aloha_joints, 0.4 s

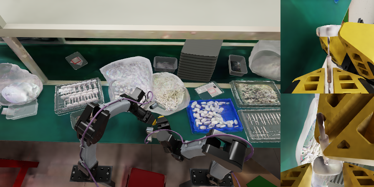R joints 62 98 26 45 50 -82, 275 -59 94, 95 15 -29, 24 26 93, 33. L joints -33 113 73 -35 54 -1, 258 -14 94, -31 -77 -56, -47 -39 79, 5. Camera -115 44 965, 54 2 -84, 3 -100 -1
[-0.571, 1.968, 1.272, -0.616, 0.947, -0.022, 0.05, 1.090, 1.711, 0.460, 0.783, 0.879, -1.423, 0.36]

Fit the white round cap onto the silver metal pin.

[-0.571, 1.968, 1.272, -0.616, 0.947, -0.022, 0.00, 1.113, 1.711, 0.458, 0.784, 0.879, -1.425, 0.00]
